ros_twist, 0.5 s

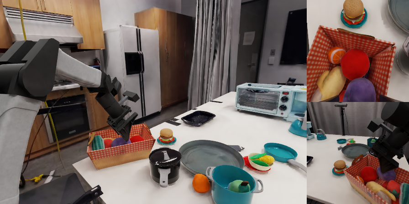R 388 245 117, 51 -5 -86, -7 -100 1, 74. Camera 120 -319 423, 59 76 -26, 78 -62 -4

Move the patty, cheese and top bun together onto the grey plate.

twist: {linear: {x: 0.000, y: -0.001, z: -0.002}, angular: {x: -0.01, y: 0.02, z: 0.00}}
gripper: {position: 0.074}
